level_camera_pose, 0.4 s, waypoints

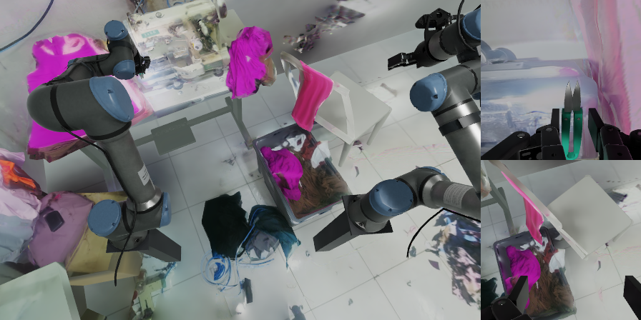R 512 685 663, -3 88 47, 100 -1 8, 88. L -489 963 927, -9 96 27, -95 0 -32, 29. Camera 1093, -2 90 44, 100 2 0
R628671416497588547600499508088 L378741482491596527405500468029

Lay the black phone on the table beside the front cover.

L381725474492597522405500468029
